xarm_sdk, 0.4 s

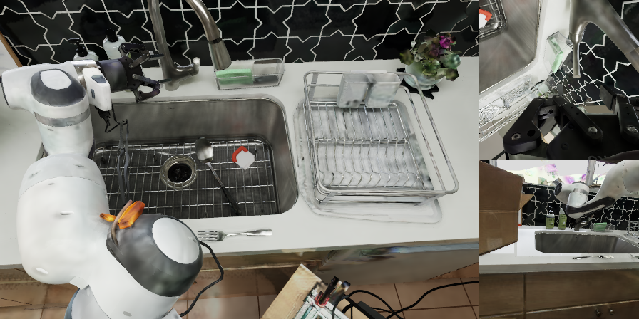R 704 -355 177, -21 -92 -34, 71 -38 60, 60. Camera 154 -13 741, 33 -40 -86, -76 -65 1
arm.set_servo_cartesian([703.7, -354.8, 176.6, 119.4, 46.9, 9.5])
arm.set_gripper_position(585)

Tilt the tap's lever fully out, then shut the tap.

arm.set_servo_cartesian([686.8, -360.7, 182.8, 118.3, 47.5, 8.0])
arm.set_gripper_position(581)
